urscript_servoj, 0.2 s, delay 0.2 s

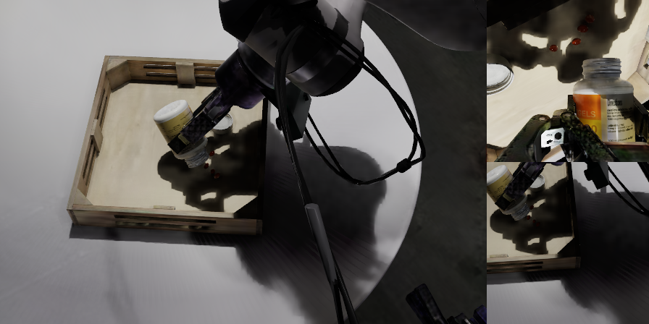R joints -35 43 33 -108 39 142 -74, 659 69 66, 18 68 -71, -60 65 47, 55. Camera 160 278 806, 47 -30 -83, -54 -84 0
servoj([-0.6142, 0.7567, 0.5761, -1.8870, 0.6820, 2.4820, -1.2995])
rq_move(96)

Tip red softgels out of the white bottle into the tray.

servoj([-0.6205, 0.7680, 0.5793, -1.8763, 0.6893, 2.4730, -1.3083])
rq_move(212)
